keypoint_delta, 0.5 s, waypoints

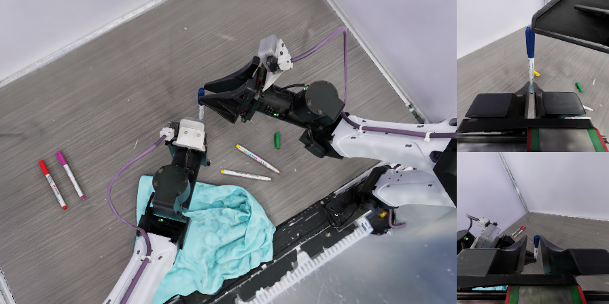R -35 527 217, -94 -18 28, 21 36 91, 32. L -61 627 178, 21 21 96, 98 1 -22, 9. Camera 752, 0 98 19, 100 0 0

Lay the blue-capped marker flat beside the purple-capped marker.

R511508504501601528521606508 L427476484437591470454593456
